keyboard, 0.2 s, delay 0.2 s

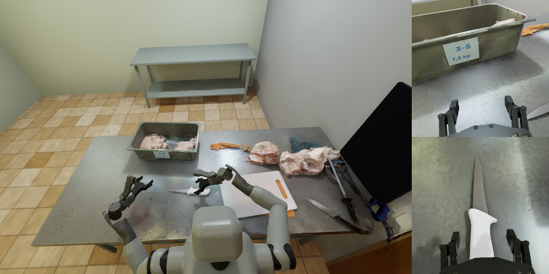R -101 1059 552, -73 68 5, 7 1 100, 72. L -417 977 569, 34 29 89, 93 1 -36, 72. Camera 1123, -2 72 69, 100 3 0

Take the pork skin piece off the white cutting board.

R> d49 r3 w1 e10
